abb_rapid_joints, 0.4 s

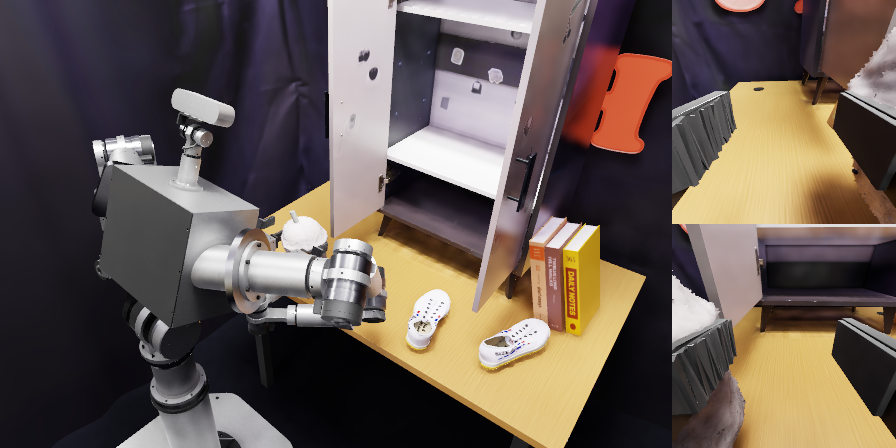R joints -29 94 -9 -100 130 -127 -85, 502 -110 177, 99 4 -10, 4 -100 0, 70. L joints 66 108 -30 -93 91 83 -78, 498 110 171, 99 -2 -11, -2 -100 -1, 71. Base. Camera -324 -844 1033, 62 55 -56, 66 -75 0
T_ROB_R: MoveAbsJ [-28.9,94.2,-8.9,-99.8,129.8,-127.4,-85.4], vmax, fine, tool0;
T_ROB_R: g_MoveTo 70.1;
T_ROB_L: MoveAbsJ [66.3,108.2,-30.0,-92.8,91.3,83.3,-78.0], vmax, fine, tool0;
T_ROB_L: g_MoveTo 70.5;
Set_base [0.0,0.0,0.0];

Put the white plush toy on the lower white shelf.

T_ROB_R: MoveAbsJ [-28.9,94.2,-8.9,-99.9,129.8,-127.4,-85.4], vmax, fine, tool0;
T_ROB_R: g_MoveTo 71.8;
T_ROB_L: g_MoveTo 72.0;
Set_base [-1.2,-20.9,0.0];
